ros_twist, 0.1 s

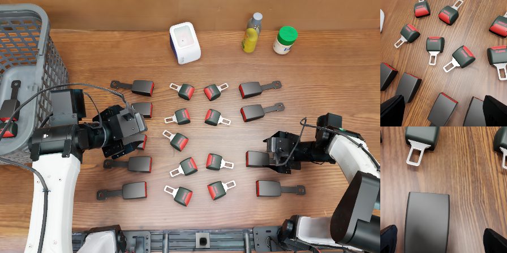R 246 -212 68, 19 68 -71, 98 -10 16, 72. L 279 171 223, 36 -57 -73, -92 -32 -21, 67. Camera 35 46 888, 35 -3 -94, -4 -100 1

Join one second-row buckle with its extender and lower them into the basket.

right_twist: {linear: {x: 0.000, y: 0.000, z: 0.000}, angular: {x: 0.00, y: 0.00, z: 0.00}}
right_gripper: {position: 0.073}
left_twist: {linear: {x: -0.010, y: -0.116, z: -0.066}, angular: {x: -0.07, y: -0.01, z: -0.34}}
left_gripper: {position: 0.069}
